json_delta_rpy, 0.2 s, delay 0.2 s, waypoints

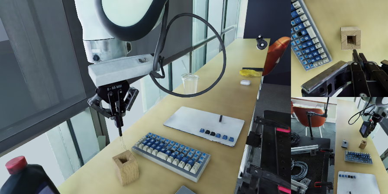R 663 280 202, 1 0 -100, 42 91 0, 8. Camera 352 557 450, 56 -72 -41, -81 -57 -9

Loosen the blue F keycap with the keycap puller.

{"arm": {"position": {"x": -21.2, "y": -39.4, "z": 0.0}, "rotation": {"roll": 3.8, "pitch": -4.0, "yaw": -17.6}, "grip": 0.00}}
